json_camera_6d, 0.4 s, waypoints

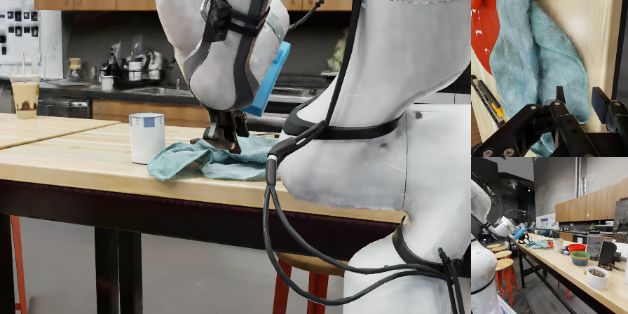R 5 -29 1206, 25 61 75, -35 78 -52, 35. Camera 272, 0 -98 -18
{"arm": {"position": [0.005, -0.029, 1.206], "rotation": [0.903, 0.138, -0.406, -0.351, 0.781, -0.517], "gripper": 0.035}}

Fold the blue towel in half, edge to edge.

{"arm": {"position": [-0.028, -0.033, 1.227], "rotation": [0.950, 0.053, -0.307, -0.213, 0.828, -0.518], "gripper": 0.034}}
